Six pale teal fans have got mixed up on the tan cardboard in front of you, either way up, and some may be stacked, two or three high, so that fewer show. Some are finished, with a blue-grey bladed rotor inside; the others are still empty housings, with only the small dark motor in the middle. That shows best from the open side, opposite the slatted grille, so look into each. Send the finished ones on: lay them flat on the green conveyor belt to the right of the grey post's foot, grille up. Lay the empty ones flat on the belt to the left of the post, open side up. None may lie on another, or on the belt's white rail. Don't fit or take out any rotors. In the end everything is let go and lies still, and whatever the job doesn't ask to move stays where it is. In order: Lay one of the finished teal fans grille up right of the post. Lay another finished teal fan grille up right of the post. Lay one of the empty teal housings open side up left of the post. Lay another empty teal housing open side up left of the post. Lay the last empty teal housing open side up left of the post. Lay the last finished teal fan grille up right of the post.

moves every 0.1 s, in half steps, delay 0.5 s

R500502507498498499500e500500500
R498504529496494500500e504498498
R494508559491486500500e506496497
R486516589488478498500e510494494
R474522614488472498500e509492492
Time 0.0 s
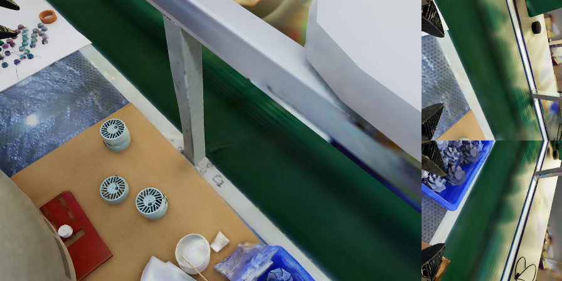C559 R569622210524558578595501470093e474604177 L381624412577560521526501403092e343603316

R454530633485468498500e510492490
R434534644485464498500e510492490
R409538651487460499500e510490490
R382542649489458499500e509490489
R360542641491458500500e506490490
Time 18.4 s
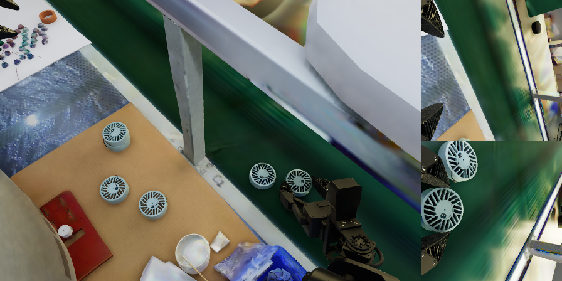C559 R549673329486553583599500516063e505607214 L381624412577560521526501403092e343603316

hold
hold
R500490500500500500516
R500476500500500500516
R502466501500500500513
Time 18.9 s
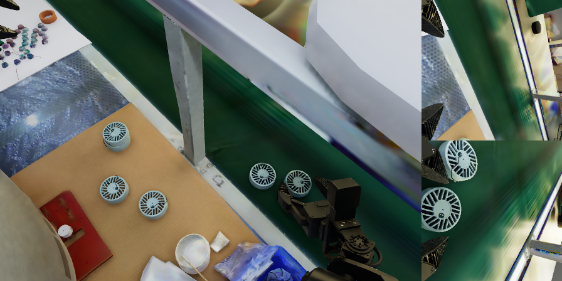C559 R549673329486553584599500516076e505607214 L381624412577560521526501403092e343603316

R503468499500500500506
R501468498
R501468498
R502472501
R502484501
R501496498
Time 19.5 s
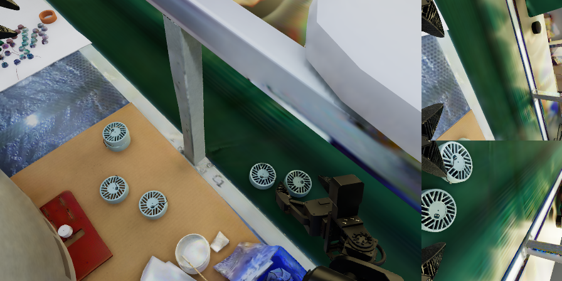C559 R549668330486553583599500516092e505606212 L381624412577560521526501403092e343603316

hold
hold
hold
hold
hold
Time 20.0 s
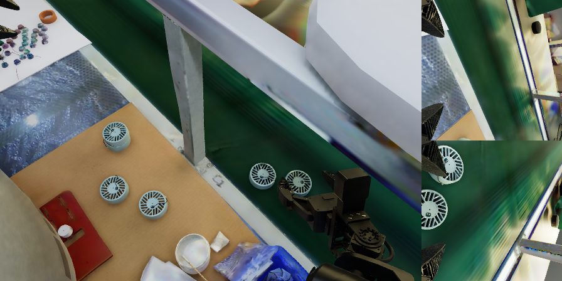C559 R549663330486553583599500517092e506606210 L381624412577560521526501403092e343603316

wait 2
R484500504498494499500e502500501
R440502512493482496500e502500501
R382502520488464493500e502500501
R330500520485450489500e503498502
R298502507482442487500e503498502
R279502484480438486500e502498501
R277496463483438486500e502498501
R289490442485440487500e501498498
R313486432487446490500e503498499
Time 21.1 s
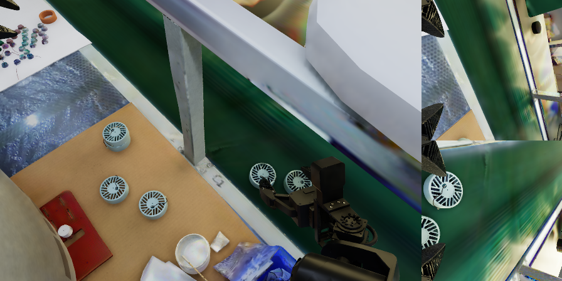C559 R529664332471561574593498538092e506605210 L381624412577560521526501403092e343603316

R347482433491456492500e503498499
R389484441494468494500e502498497
R433486464498482496500e501498498
R476494486499492497500e501500498
R497498498
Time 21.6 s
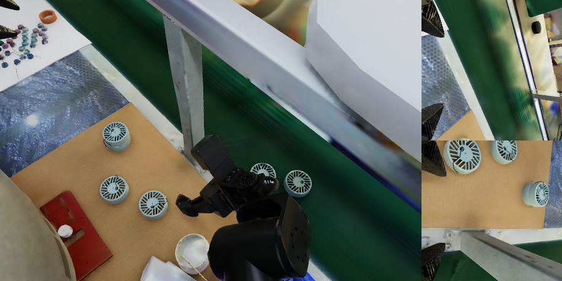C559 R476664320448575541561499579092e506605210 L381624412577560521526501403092e343603316

hold
hold
hold
R501512503
R499524502
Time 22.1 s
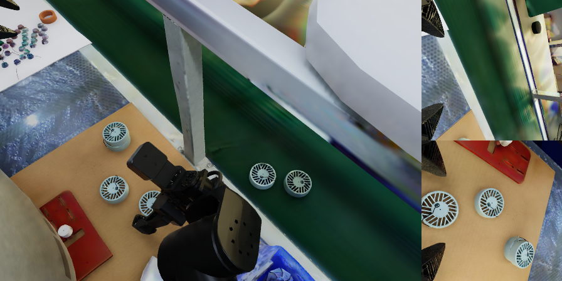C559 R460661312445578530548500588092e507605209 L381624412577560521526501403092e343603316

R496530500
R494530499
R496528500
R497520498
R497518498499500502484
R496520500499500502484
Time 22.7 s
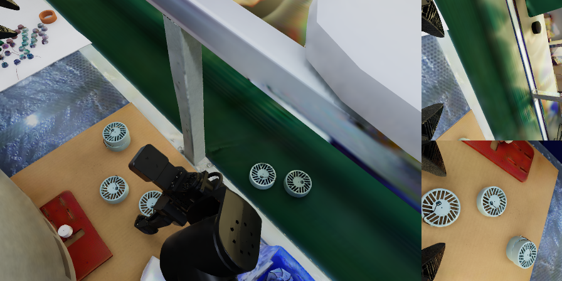C559 R461665312446578530548499588092e506605209 L381624412577560521526501403092e343603316

R496520500500500500487
R496518500500500500494
R497512498
R497506498499500502460
R496500500500500500460
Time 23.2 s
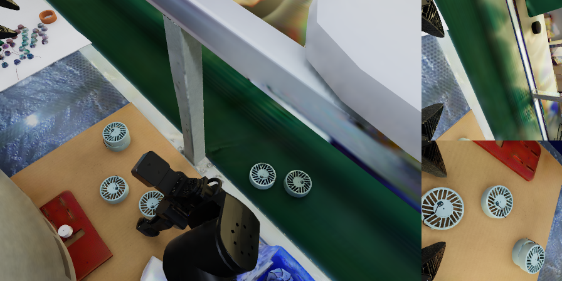C559 R461670312445578530548500588082e505606209 L381624412577560521526501403092e343603316

R497500501500500500460
R496500500500500500460
R496500500500500500460
R497500501500500500460
R498488499
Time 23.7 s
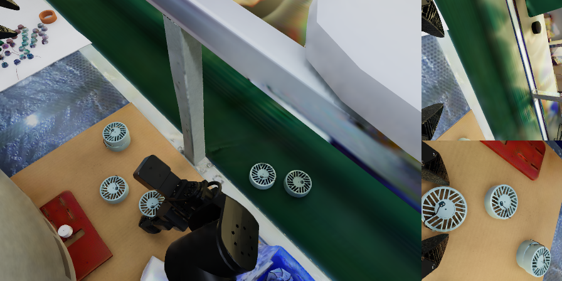C559 R461672312445578530548500588065e504606209 L381624412577560521526501403092e343603316

R500476500
R502470501
R505468503
R505474503
R503484502
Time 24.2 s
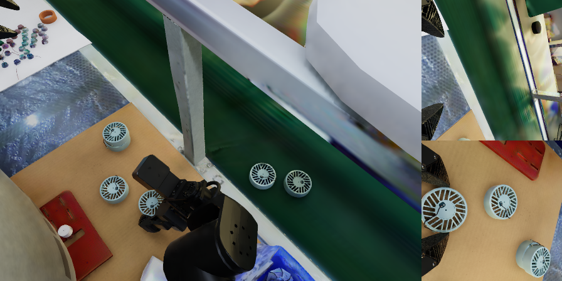C559 R460672312445578530548500588065e504606210 L381624412577560521526501403092e343603316

R504494500
R504498500
R504500500
R504500500
hold
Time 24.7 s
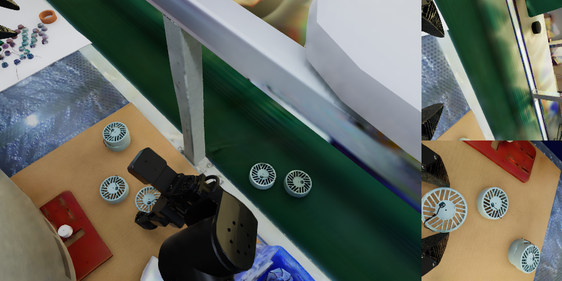C559 R459666312445578530548500588065e505606210 L381624412577560521526501403092e343603316

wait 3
R482482527509500508490e490508506
R438428589532504525490e463526520
R401352653558512544490e428544537
R406284681573520558490e403550546
R452254668574530563490e393544547
R503278624562534556490e403532537
R525358569538528538490e433518521
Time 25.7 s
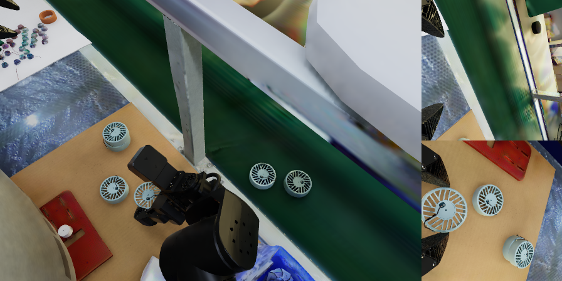C559 R455659320440570538549495587065e501608212 L381624412577560521526501403092e343603316

R517448526513512517490e471506506
R504494505
hold
hold
hold
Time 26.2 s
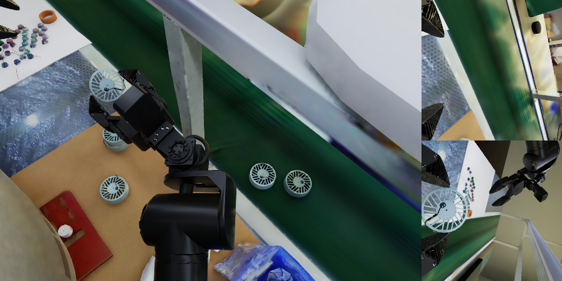C559 R445606356436506576574478564065e482616220 L381624412577560521526501403092e343603316

L509504496496500495500e503502499
L536514481486502485500e509506500
L571528460469506469500e517514498
L605536438455508454500e527520497
L626534420442510444500e534524497
L640522405430514437500e540526498
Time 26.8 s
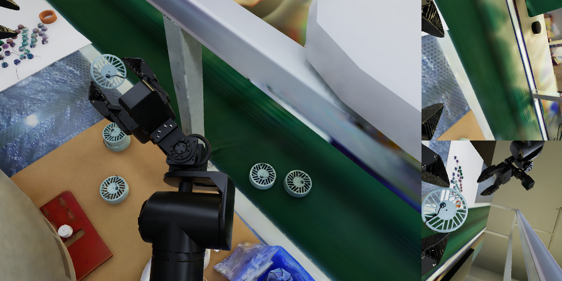C559 R445606357436504577575479563065e480617221 L381624412578560520526500403092e343604315

L646504394423520433500e547528499
L644486389417524432500e552528497
L631468391414526433500e555526497
L613452399414530437500e555524497
L593444410418532442500e555522497
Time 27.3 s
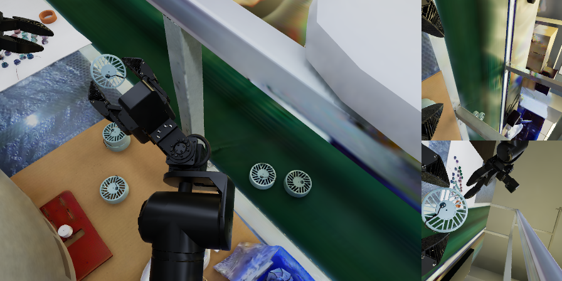C559 R445606357436504577575479563065e480617221 L408630395597524495508451413092e350608315

L574440427424532447500e550518497
L554446441432532454500e545514498
L537456459446528462500e538510498
L527468474460520473500e531508499
L515482486477512484500e517504498
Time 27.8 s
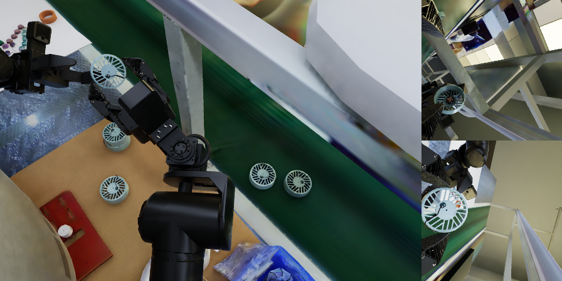C559 R445606357436504577575479563065e480617221 L438619369587455481451417473092e362614314

L508496493491506495500e507502500
hold
hold
hold
hold
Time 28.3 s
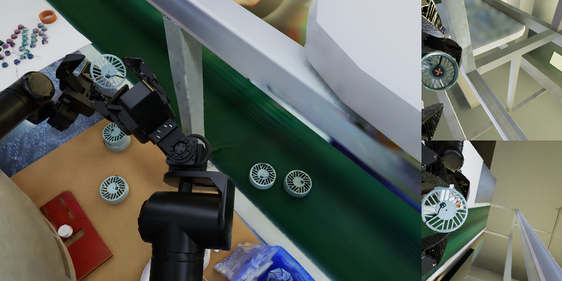C559 R445606357436504577575479563065e480617221 L447608360566425492427434520092e370617314

L501492494
L503486490
Re528494495 L503484490
Re535492495 L502486492e479494497
L500486491e471492502
L501498489
L503496490500500500484
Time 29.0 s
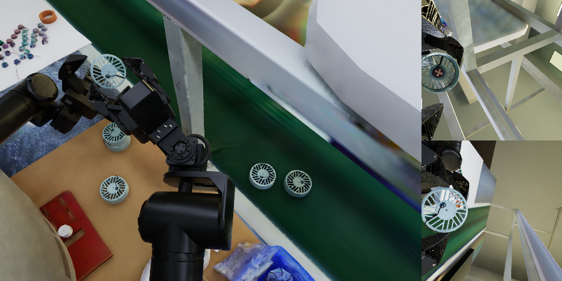C559 R445606357436504577575479563065e480617221 L448607359565425492427435521092e371617313

Re534490497 L504492493500500500484
Re539490497 L504492493500500500486e474492506
L501492494502498501493e467488513
L504502489
L503498490
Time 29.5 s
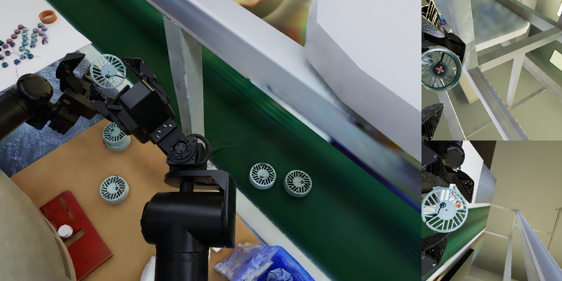C559 R445606357436504577575479563065e484616221 L449604357565424492427435521090e367616312

L502496497500500500460
Re520494498 L501498498500500500460e488494509
Re517494498 L500500500500500500460e487494511
L498502499500502500460
L498502499500500500460
